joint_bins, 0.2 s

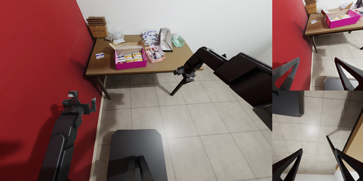R joints -57 35 59 -51 11 81 16, 613 -349 135, 1 0 -100, 99 13 1, 90. L joints -26 -13 10 122 8 0 -39, 416 311 195, 85 11 -52, 4 -99 -15, 99. Torso joints 20. Base. Camera 219 24 637, 50 -2 -87, -2 -100 2

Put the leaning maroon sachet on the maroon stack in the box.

128 128 128 128 128 128 128 228 128 128 128 128 128 128 128 252 128 136 128 129
